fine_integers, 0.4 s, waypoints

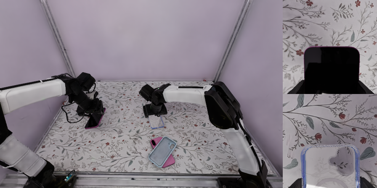R 366 -51 38, 38 3 -92, 18 -98 4, 75. L 291 256 121, 20 -21 -96, 0 -98 22, 72. Camera -175 4 651, 76 2 -65, 2 -100 -2
36617,-5061,3756,30640,2929,6108,7471,29135,25602,12110,29067,334,2970,7151

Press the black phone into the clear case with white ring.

24001,6246,7196,30820,5000,6851,3442,29134,25602,12109,29067,334,2970,3003
